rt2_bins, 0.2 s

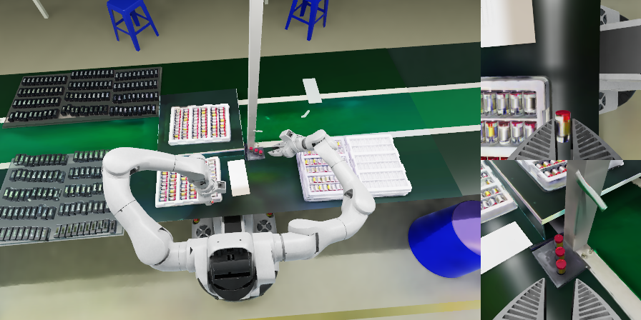R 590 -244 113, 37 53 -76, 82 -57 0, 32. L 340 107 84, 5 -1 -100, -100 1 -5, 17. Camera -183 -22 1393, 49 -3 -87, -8 -100 -1

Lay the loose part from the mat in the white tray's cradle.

0 128 128 128 128 128 128 186 142 135 131 128 126 129 228
